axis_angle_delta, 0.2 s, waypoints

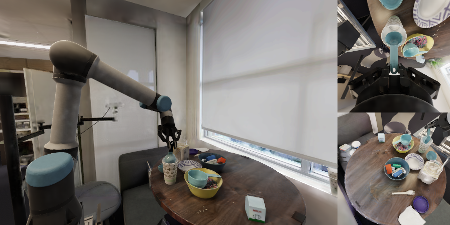R 463 11 211, -16 -67 -73, 98 -22 -1, 20. Camera 166 -551 430, 44 89 -9, 89 -45 -1

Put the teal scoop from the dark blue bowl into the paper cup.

position: 0.1 0.0 -2.5; rotation: -0.16 0.94 -0.31 0.5; gripper: 0.0
